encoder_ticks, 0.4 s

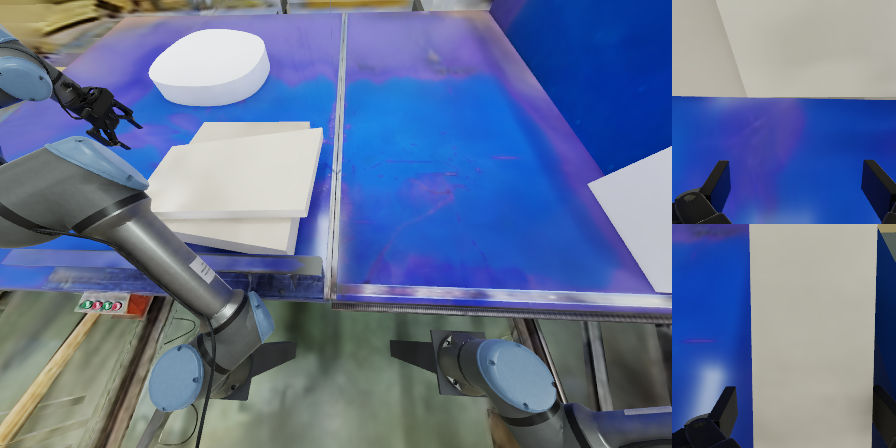R joints -152 -128 -31 -81 131 -52, 380 -1073 513, 75 -6 -66, -6 -100 2, 87. L joints -45 -134 -42 -96 78 142, 705 724 241, 12 -18 -98, -97 17 -15, 87. Camera 70 1 749, 47 2 -88, -1 -100 -3
320,591,1693,1121,3542,1459,87,1532,529,1567,957,2931,3659,87

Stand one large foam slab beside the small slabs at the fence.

274,698,1522,1204,3619,1448,88,1532,529,1567,957,2931,3659,88
